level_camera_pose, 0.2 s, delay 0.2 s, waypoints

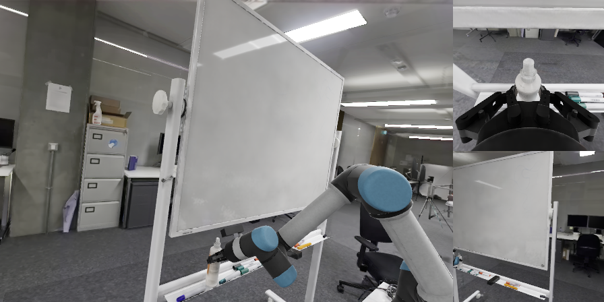R 26 473 839, -51 64 58, 75 0 66, 47. Camera 568, 1 6 100, 99 -15 0
R507618460449564558575500566047

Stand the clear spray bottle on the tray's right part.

R506610460450565557575500566005
